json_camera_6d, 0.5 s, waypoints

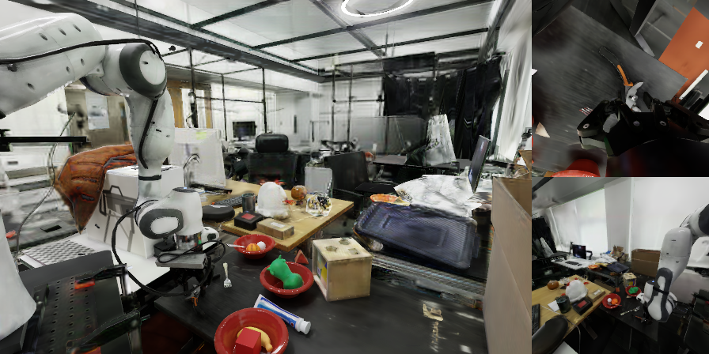R -231 373 835, 2 98 20, -99 0 12, 51. Camera 547, -2 -98 -21
{"arm": {"position": [-0.231, 0.373, 0.835], "rotation": [-0.122, 0.206, -0.971, -0.992, -0.001, 0.124], "gripper": 0.051}}

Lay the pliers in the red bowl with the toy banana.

{"arm": {"position": [-0.231, 0.372, 0.836], "rotation": [-0.114, 0.209, -0.971, -0.993, 0.001, 0.117], "gripper": 0.007}}
